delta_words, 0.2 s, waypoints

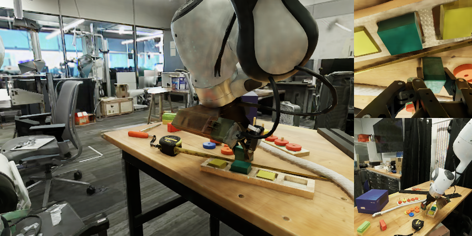R 154 194 505, 39 85 34, -65 -1 76, 27. Camera 220, 0 21 98, 100 1 0

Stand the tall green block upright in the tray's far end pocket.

R up 23 away 1 cw 2 close 27
